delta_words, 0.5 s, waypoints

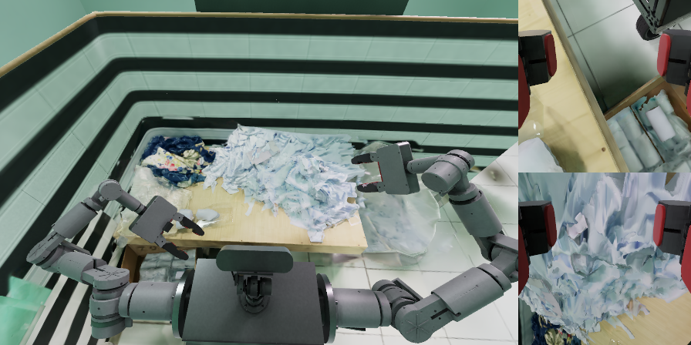R 463 807 647, -14 82 55, 19 57 -80, 106. L -317 1075 422, 57 80 -18, -49 16 -85, 106. Camera 1471, 0 78 63, 100 -1 0

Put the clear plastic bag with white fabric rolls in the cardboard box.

R right 0 tipaway 0 L right 14 up 68 away 60 tipaway 10 cw 5
